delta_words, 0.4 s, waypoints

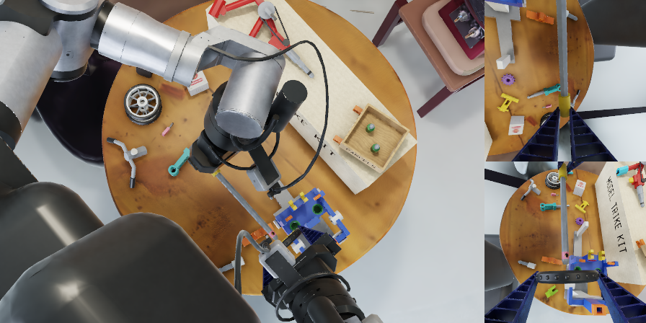R 71 1084 29, -33 75 57, 73 -18 66, 80. L -56 1077 171, -22 94 -26, -70 -34 -63, 15. Camera 1312, 0 99 16, 100 0 0

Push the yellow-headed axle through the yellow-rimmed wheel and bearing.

R left 14 down 1 away 13 tipaway 0 close 40 L right 0 close 15
